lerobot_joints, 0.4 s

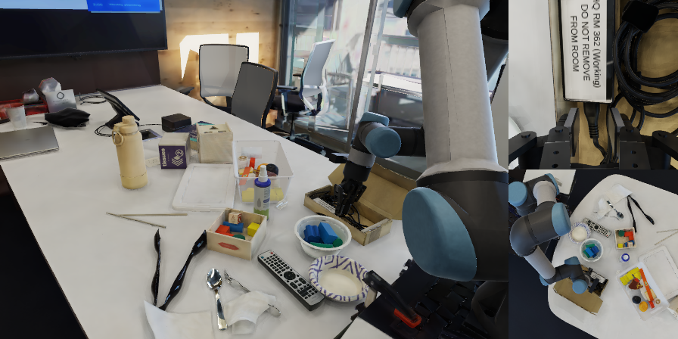R joints -227 -48 112 -145 -78 -40, 482 -253 52, 4 25 -97, -15 -96 -26, 25. Camera 34 550 618, 65 -61 -45, -67 -74 3
{"j1.pos": -227.4, "j2.pos": -47.7, "j3.pos": 112.3, "j4.pos": -145.4, "j5.pos": -78.4, "j6.pos": -39.5, "grip.pos": 30}

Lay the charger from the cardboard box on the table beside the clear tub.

{"j1.pos": -226.9, "j2.pos": -45.3, "j3.pos": 112.5, "j4.pos": -147.6, "j5.pos": -78.3, "j6.pos": -39.0, "grip.pos": 30}
